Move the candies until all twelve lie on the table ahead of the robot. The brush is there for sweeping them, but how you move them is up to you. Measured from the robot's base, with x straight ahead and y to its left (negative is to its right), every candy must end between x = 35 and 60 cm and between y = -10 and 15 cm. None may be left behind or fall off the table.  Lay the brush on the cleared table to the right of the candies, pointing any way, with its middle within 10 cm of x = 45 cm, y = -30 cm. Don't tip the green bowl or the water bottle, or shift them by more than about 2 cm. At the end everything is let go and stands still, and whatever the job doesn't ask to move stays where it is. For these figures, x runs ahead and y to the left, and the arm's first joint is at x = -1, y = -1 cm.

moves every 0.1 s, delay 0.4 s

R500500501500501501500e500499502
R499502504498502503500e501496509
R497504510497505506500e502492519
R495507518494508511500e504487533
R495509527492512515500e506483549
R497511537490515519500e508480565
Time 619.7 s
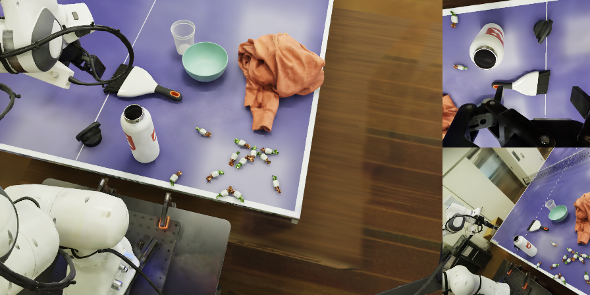C560 R411688411502598522407493537088e414600280

R499516546487519521500e512480579
R501521553485521524500e516483591
R503527559483524526500e521489601
R507534564482526528500e526497608
R513541568481528529500e531507612
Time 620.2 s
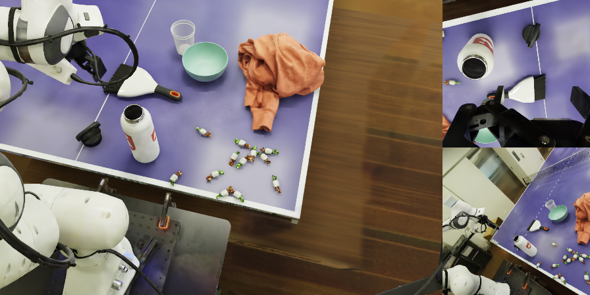C560 R409693417488598516415481550088e416597292

R519548571481529529500e535518614
R524555572481530529500e538529613
R528562571481531528500e541541609
R533568568481531528500e545551602
R537573564482531527500e546560594
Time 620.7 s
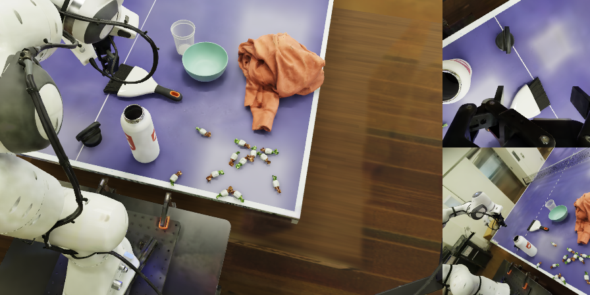C560 R412705436459591507445469577088e424596323

R541576559484530525500e546567584
R542578552485529523500e544572573
R542577545486527522500e541574562
R540574537488525520500e537573551
R537569531489522518500e533570541
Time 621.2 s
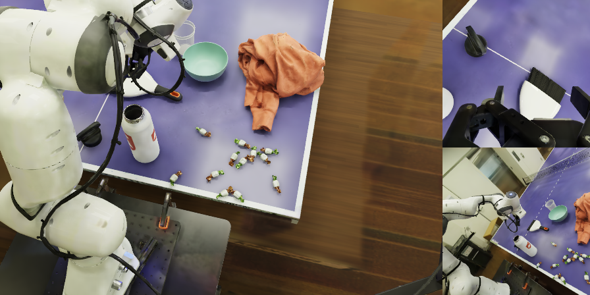C560 R425732456436576511490477597088e437610355

R533561525491520515500e528564532
R528550521493516513500e523555524
R522537517495513510500e517544517
R515522514496509508500e511531511
R509508512497505506500e506519506
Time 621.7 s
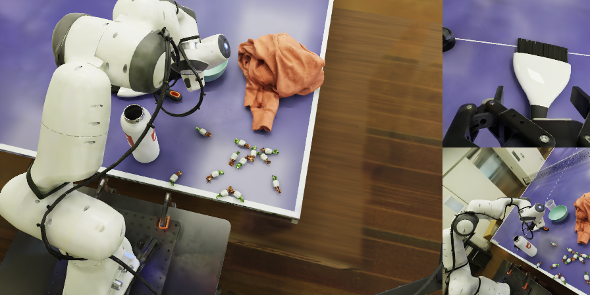C560 R439761465426563523524493597088e450632374

R505499511498503504500
R503494509499502503500
R503493507500501503500
R502494506499501503500
R502494505499501503500
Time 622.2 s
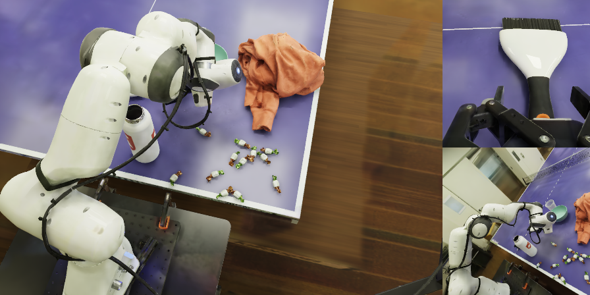C560 R444773468425559528535499594088e455644379

R502496504
R502499502
hold
hold
hold
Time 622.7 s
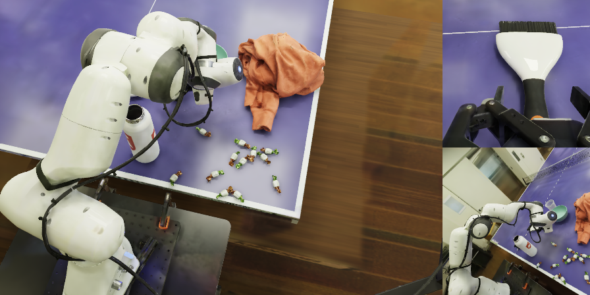C560 R445771469424558529536500593088e455645379

hold
hold
hold
hold
R495506502500500500486
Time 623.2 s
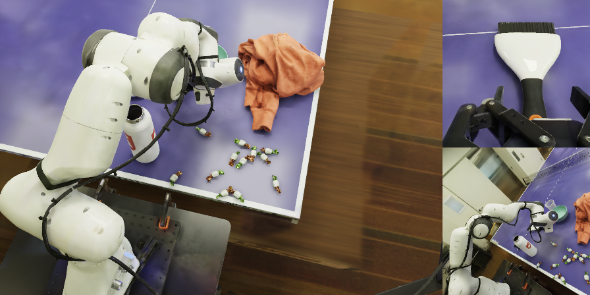C560 R445771469423557529536501593088e455645379

R492512503500500500486
R490516504500500499490
R489518505
R492515505
R495514506501500498489
R498513506502500498489
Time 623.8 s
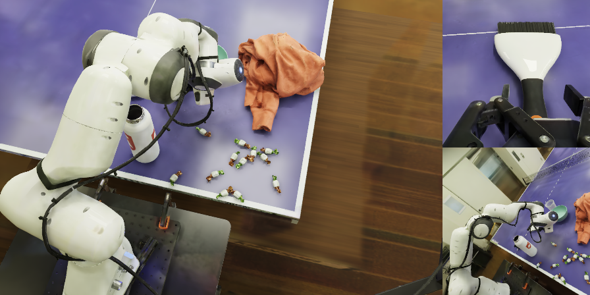C560 R444773469423557529536501593074e455646380

R498513506502500498493
R498514506
R497514505
R497513505502500498500
R498510505502500497485
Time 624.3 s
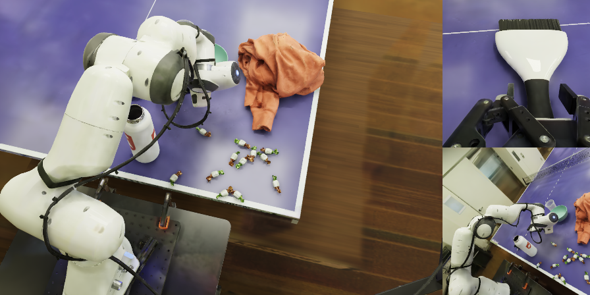C560 R441777470422556528535503594063e454649381

R499507505502500497485
R499505505502501497489
R500505505502501497500
R500505504502501497500
R499504503502500498500
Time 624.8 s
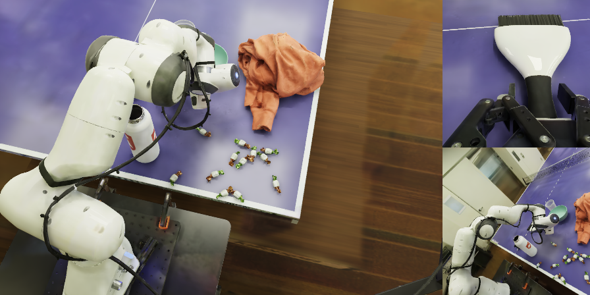C560 R441779470422556527535503594050e454652382

R499503501
hold
hold
hold
R500499499500500500460
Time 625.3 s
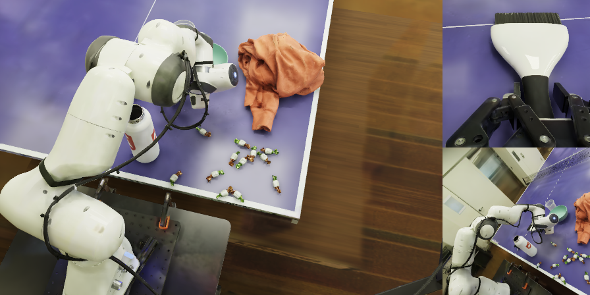C560 R440780471423557529536501593049e454652382

R500499499500500500460
R500499499500500500460
R500499499500500500465
R500499499500500500465
R500499499500500500465
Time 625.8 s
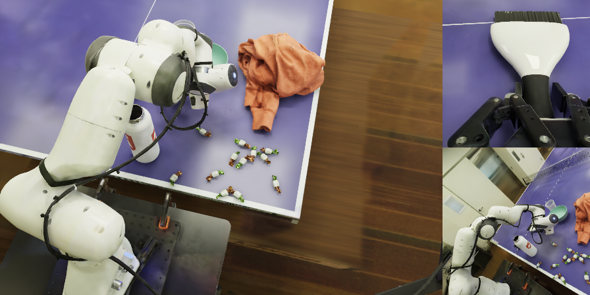C560 R440781472424558529536500593036e454652382

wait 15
R500485498
R499472497
R500458495
R502449493499500499490
R507447487498500498490
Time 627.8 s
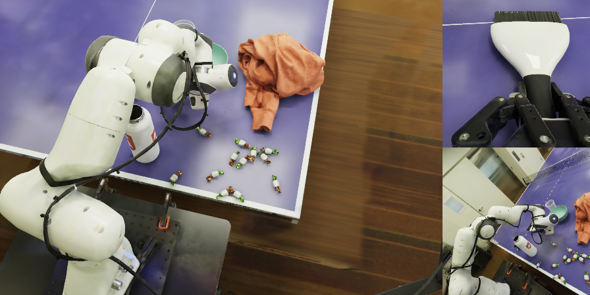C560 R440781471424558529536500593036e454650382

R513449481496500496490
R521456474494501494490
R527462470493501492490
R531469468492501491490
R532474468492501490490
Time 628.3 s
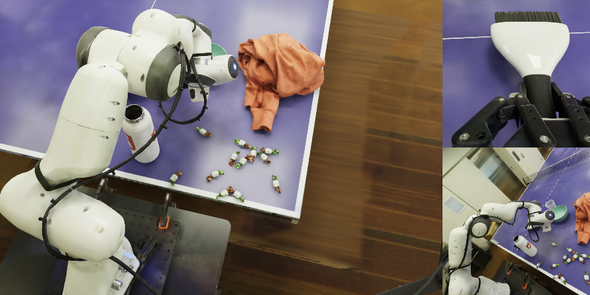C560 R442766470425559530536498593036e453640378

R533476469491502489490
R533478470491502488490
R532478471491502488490
R532477472491502487490
R532476472491502487490
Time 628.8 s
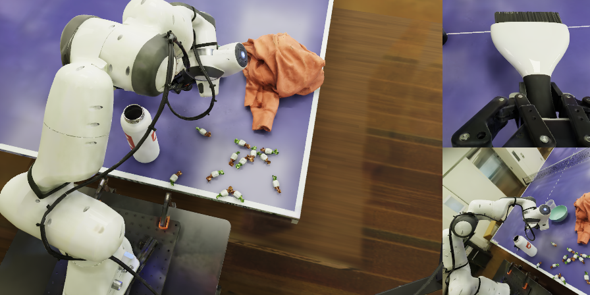C560 R454756460432568527536499593036e451627370

R532476472491502487490
R532476472492502487490
R533476472492502487490
R533476472492502486490
R533475473491503486490
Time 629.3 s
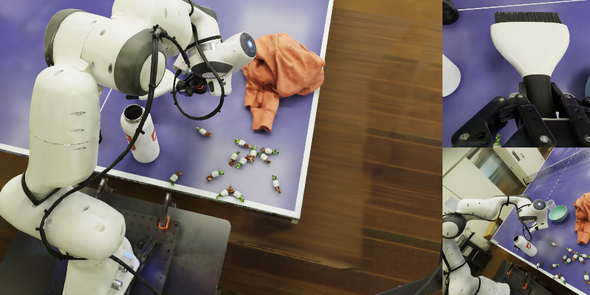C560 R468750449444580522537500593036e448619364

R533475473491503486490
R533475473492503485490
R533476473492503485490
R533476473492503485490
R533476473492503484490
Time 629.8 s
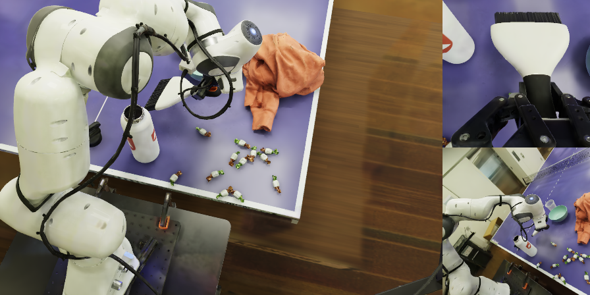C560 R481743438459590515538502592036e444612357

R534476473492503484490
R534476473492503483490
R534476473492504483490
R535477473492504482490
R535477473492504482490
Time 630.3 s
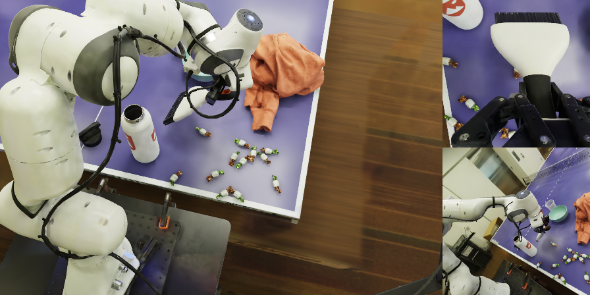C560 R494736427477597507539503592036e441606350

R536479472492504482490
R536479472492504481490
R537481472492504480490
R537481472492503480490
R538483472492503479490
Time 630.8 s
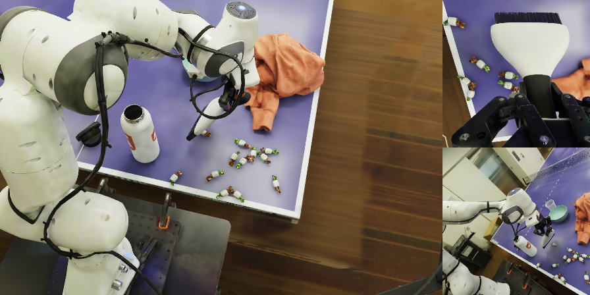C560 R507731416498600497542504591036e439602344

R539484472492504479490
R540486472492504478490
R541487472492504478490
R542490472492503477490
R543491473492503476490
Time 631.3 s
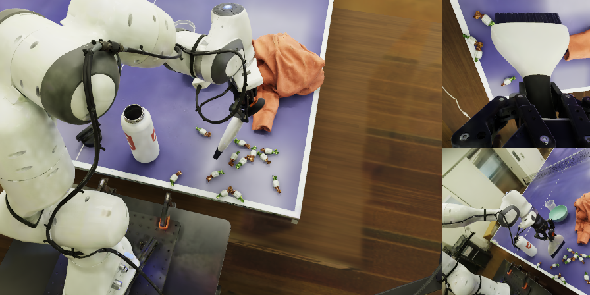C560 R520727403522596485544504590036e438600340

R533492483495503482490
R533494486495503483490
R533494488495503483490
R535494488494502483490
R530494493495502486490
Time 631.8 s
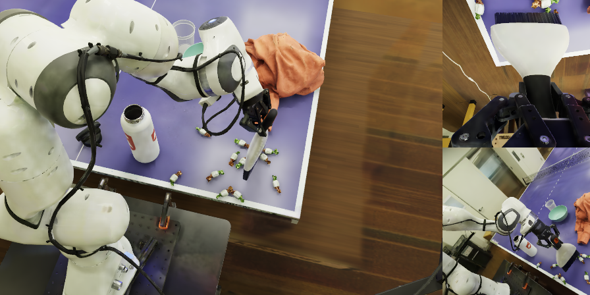C560 R532727391544586475546503589036e437600339

R529493495496502487490
R528492497497502488490
R528490498497501488490
R527490499497501488490
R526489500497501489490
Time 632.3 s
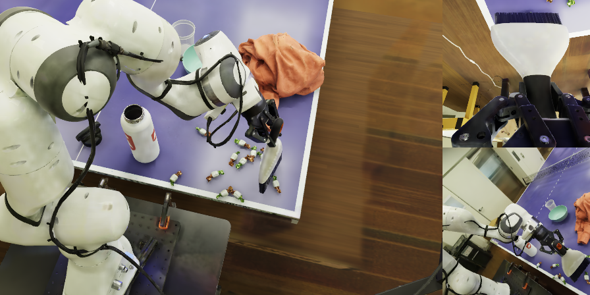C560 R537729385553579469548502588036e437602343

R525489500497501489490
R526488501497501489490
R526487501497501489490
R524486504498500490490
R523485506499500491490
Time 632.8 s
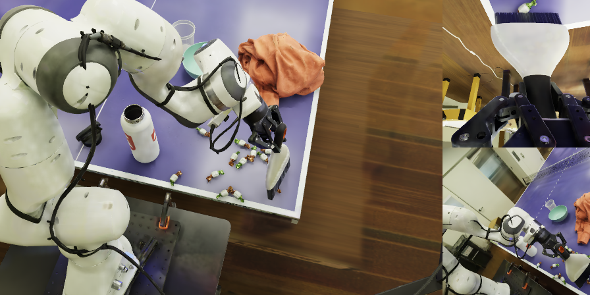C560 R540730382558575467549502587036e437603347

R521484508499500492490
R520483508500500492490
R520483509500500493490
R520483509499500493490
R518485508499500494490
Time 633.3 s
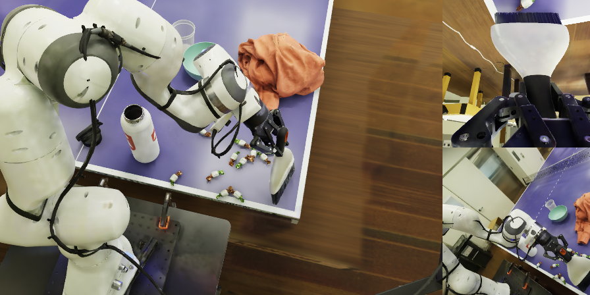C560 R542731380560572465549502587036e437605349

R513490506499500495490
R507495502499500497490
R502498499
R500500498
R499500498
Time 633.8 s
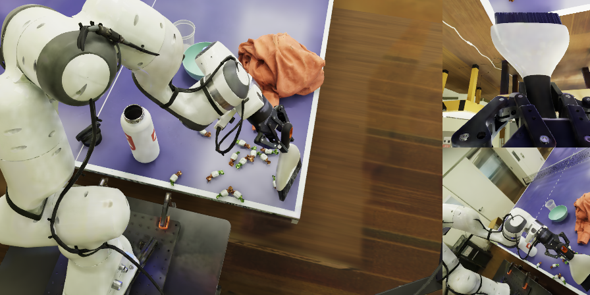C560 R546728382564569466549498587036e436605350

R499499498
R498499498
R498499498
R498499499
R498499499
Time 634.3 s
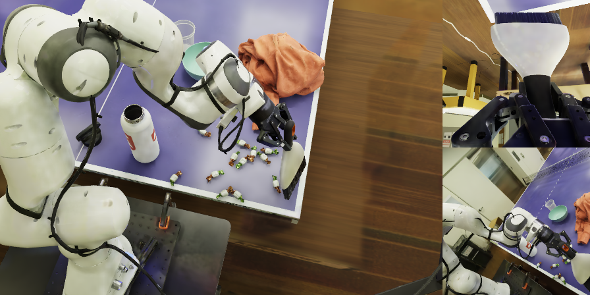C560 R548727382565568465549498587036e436606352

R498499499
R498500499
R498500499
R498500500
R498500500
R498500500
R498501499
R498501499
R498502499
R498502499
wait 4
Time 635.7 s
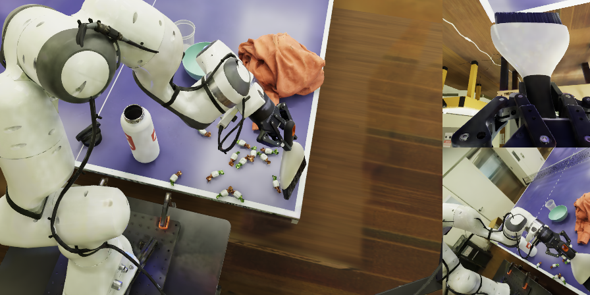C560 R547727382565568465549498587036e436606351

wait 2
R508507505500497500490
R514514510500493501490
R514524510501493501490
R513532508501495500490
R502527512500495499490
R492519518500493498490
R480511526501492498490
R471505530502492498490
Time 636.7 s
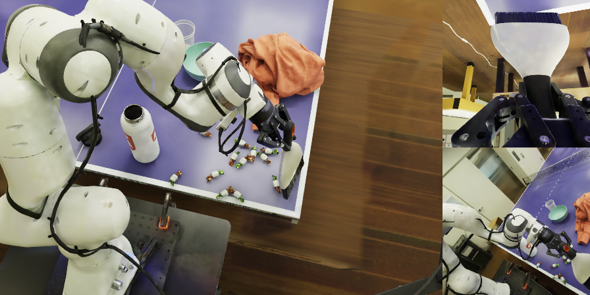C560 R548731383565570468545499589036e436606353

R464504530502493499490
R460504528502494499490
R459502524502496499490
R459500522502497499490
R460498522502499500490
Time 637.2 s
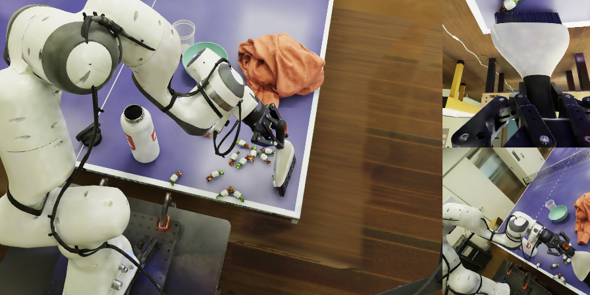C560 R540735391568568474535500594036e434608356

R460496522502499501490
R462496522503501504490
R463496522503502506490
R464498522503502507490
R465498522502501507490
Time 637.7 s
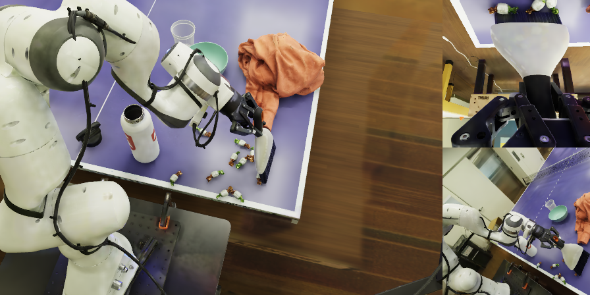C560 R526735401570569480528500596036e428606354

R465499524502501507490
R464500526502501506490
R464500528501501505490
R464501530501500504490
R464502530500499503490
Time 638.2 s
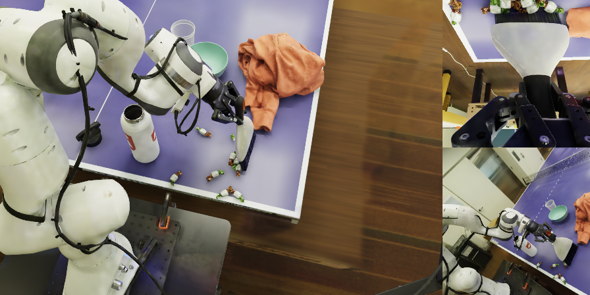C560 R512734410564574482528498596036e426604351

R464502530
R464502530499498501490
R464503530499498500490
R464503530499496499490
R464504529499495498490
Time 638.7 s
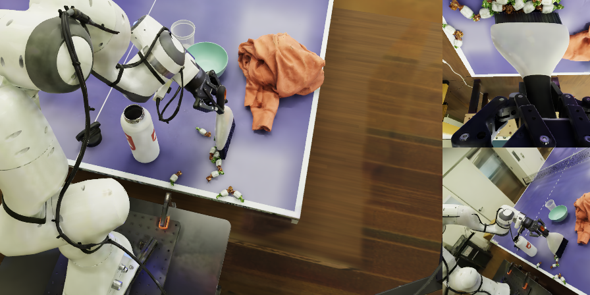C560 R497734420560578485526498596036e423604350

R463505528499494498490
R463506527499493497490
R462507526499491497490
R462507525499489497490
R462506524500485497490
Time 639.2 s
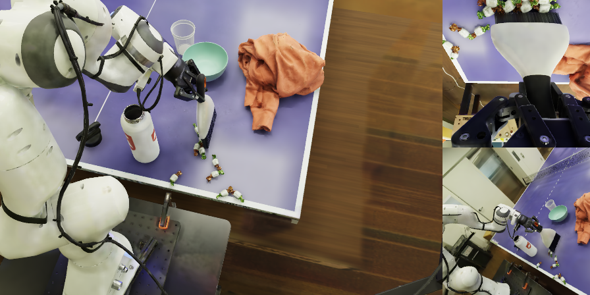C560 R482733430561579490518498598036e419604350

R462505524500481498490
R463505520501478500490
R463506516501475502490
R464506509500474504490
R465506504499473505490
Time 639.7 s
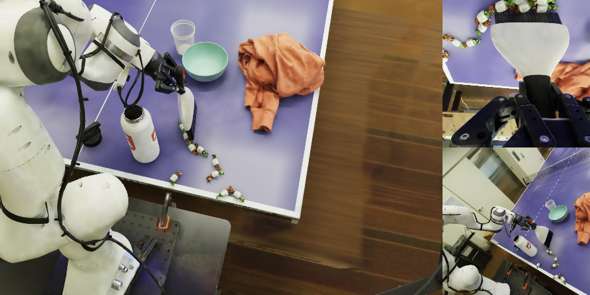C560 R467733438564577500501499600036e415604350

R464507499499473505490
R463507497499472505490
R465508494499479504490
R467509493499486504490
R479497494499493503490
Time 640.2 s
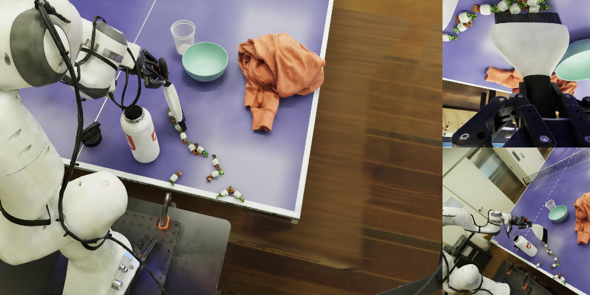C560 R455732445560577521468499595036e415602346

R488486496499497503490
R498485493499502503490
R505488488499505502490
R507495484499507502490
R506500483498507502490
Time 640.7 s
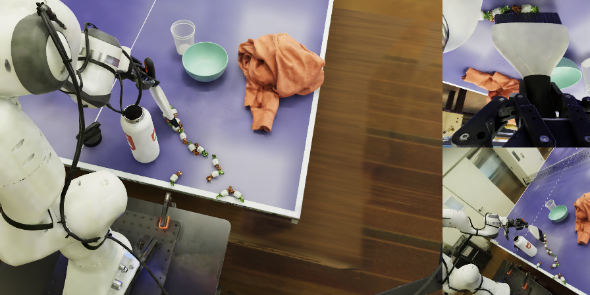C560 R446731444554578532451499587036e417600341

R506503484498508502490
R506504486498508502490
R506503487498507502490
R505504489499506502490
R503504491499505502490
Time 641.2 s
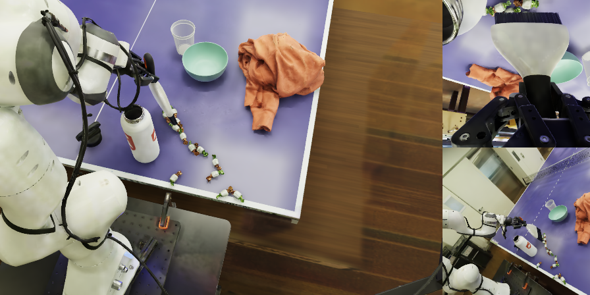C560 R448726442555578530455498589036e420598336

R502505492499504502490
R501506494499503502490
R501507494499503502490
R501507495499503502490
R501507495499503502490
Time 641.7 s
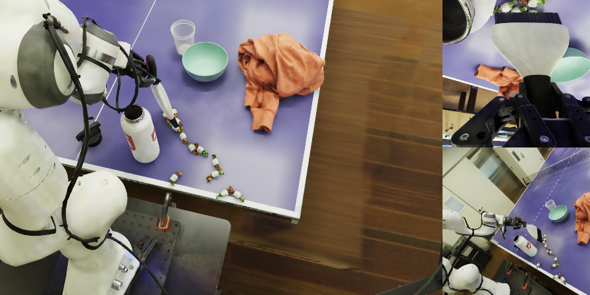C560 R449725440557578527459498591036e421597335

R501506496
R501505498
R501504500
R500503501
R500502502
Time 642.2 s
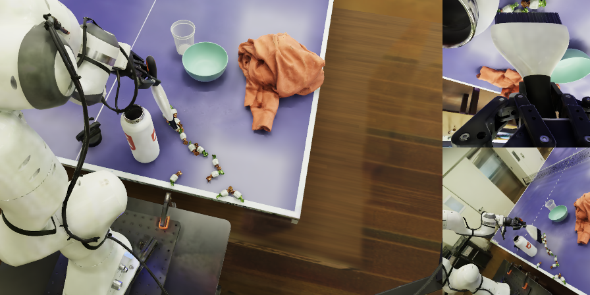C560 R449725438556579525461498592036e421597334

R499502502
R499502502
R499501503
R498500503
R498500503
R498499503
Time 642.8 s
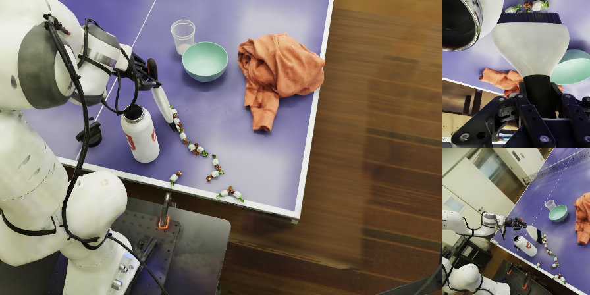C560 R450726438556579524462498593036e421597334

R499499503
R499499503
R500499502
hold
hold
